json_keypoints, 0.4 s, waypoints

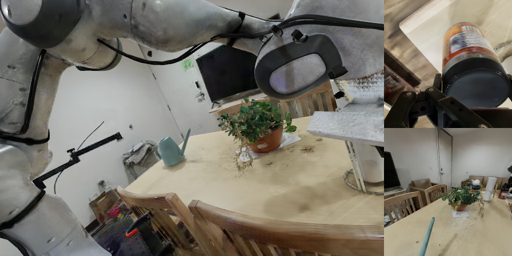R 578 -476 147, 29 -10 -95, 30 96 -1, 75. Camera 159 -549 426, 47 85 -22, 75 -52 -40
{"arm": {"points": [543.1, -464.9, 261.5, 564.3, -521.8, 147.7, 592.5, -431.1, 147.2]}}

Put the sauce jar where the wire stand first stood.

{"arm": {"points": [537.9, -451.0, 288.9, 564.4, -487.3, 174.4, 580.7, -435.6, 174.6]}}
